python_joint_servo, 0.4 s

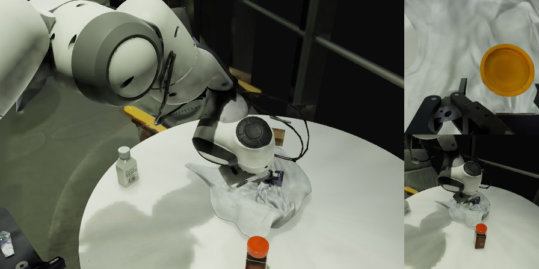R joints 5 55 1 -90 77 168 82, 755 61 17, 49 28 -83, 50 -86 0, 72. Camera 134 -377 648, 58 62 -53, 73 -68 0
arm.servo_j([0.094, 0.967, 0.015, -1.568, 1.337, 2.924, 1.440])
arm.gripper.move(0.072)

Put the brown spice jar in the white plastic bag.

arm.servo_j([0.095, 0.728, -0.023, -1.820, 1.292, 2.890, 1.474])
